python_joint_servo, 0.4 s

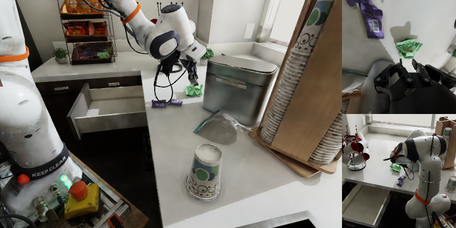R joints -12 9 -1 -132 14 172 35, 625 -158 94, 49 -8 -87, 78 48 40, 40. Camera -64 -502 407, 68 48 -55, 58 -81 0
arm.servo_j([-0.207, 0.158, -0.024, -2.310, 0.247, 3.002, 0.614])
arm.gripper.move(0.040)

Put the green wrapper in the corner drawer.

arm.servo_j([-0.238, 0.190, 0.007, -2.271, 0.274, 2.982, 0.604])
